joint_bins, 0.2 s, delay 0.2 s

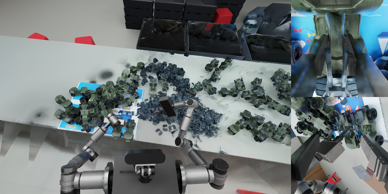R joints 148 -107 -60 -74 20 117 38, 496 -90 292, 19 77 -61, -47 -48 -74, 45. L joints -118 -89 136 -93 -15 103 141, 469 217 68, 18 -4 -98, 17 98 -1, 18. Camera -105 9 1384, 55 -3 -83, -4 -100 1

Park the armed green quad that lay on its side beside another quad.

128 128 128 128 128 128 128 128 127 127 129 129 129 129 127 122
